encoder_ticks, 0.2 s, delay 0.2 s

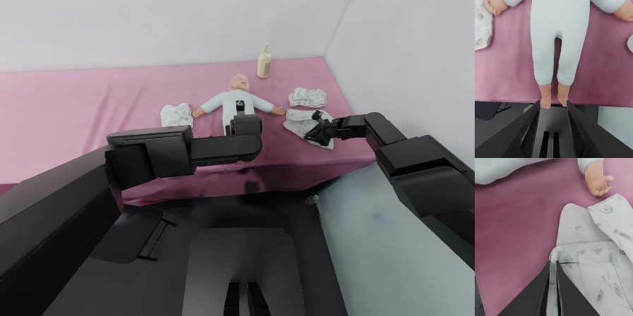R joints -39 31 25 -41 -9 64 16, 637 -292 31, 33 55 -77, 85 -52 0, 9. L joints 51 -9 -87 94 32 89 -85, 542 12 135, 41 6 -91, 9 -100 -2, 43. Torso joints 80. Base. Camera 220 24 575, 49 0 -87, -1 -100 0
1608,2400,2330,1584,1945,2775,2229,9,2628,1947,1061,3112,2412,3062,1082,43,80,0,0,2048

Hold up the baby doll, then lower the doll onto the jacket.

1609,2402,2326,1577,1940,2776,2230,0,2546,1947,1073,3114,2355,3061,1190,100,80,0,0,2048
